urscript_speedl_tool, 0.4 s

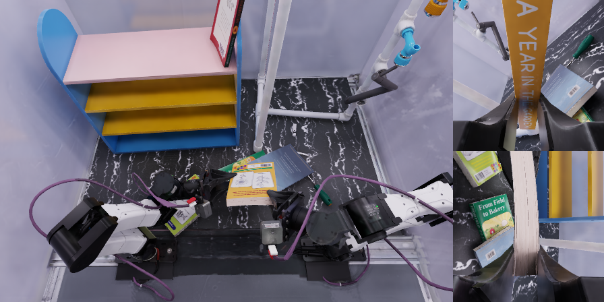R 93 672 253, -79 38 48, -2 -80 60, 22. L 1 755 345, 99 -15 3, 13 77 -62, 21. Camera 963, -2 86 51, 100 3 0

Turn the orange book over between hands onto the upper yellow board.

speedl(in_tool([0.001, 0.002, -0.001, -0.03, 0.02, 0.03]), a=5) # right
rq_move(111) # right
speedl(in_tool([0.001, 0.002, 0.002, -0.01, 0.00, -0.01]), a=5) # left
rq_move(255) # left
